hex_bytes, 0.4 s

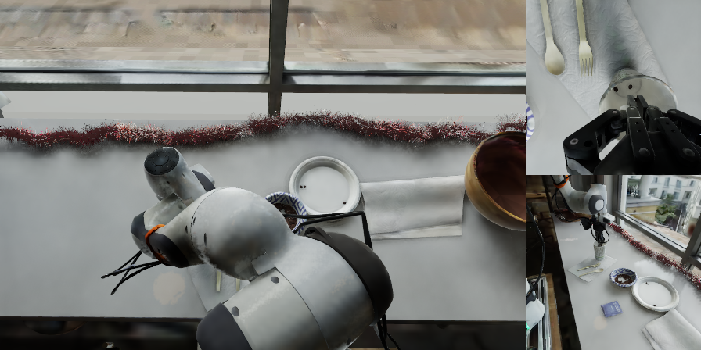R -197 943 343, 0 100 0, -100 0 5, 9. Camera 1039, 0 89 46, 100 0 0

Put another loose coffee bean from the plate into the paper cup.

7F980A80B7FA80080AB3C
